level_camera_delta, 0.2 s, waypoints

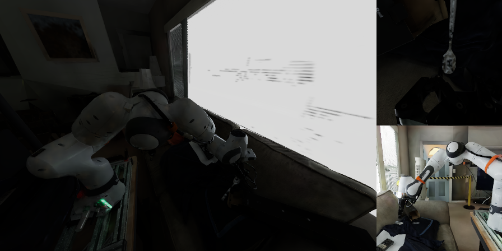R 314 617 465, 22 97 7, -64 9 77, 49. Camera 794, 0 48 88, 100 0 0

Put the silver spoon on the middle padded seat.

R506508502500499503499
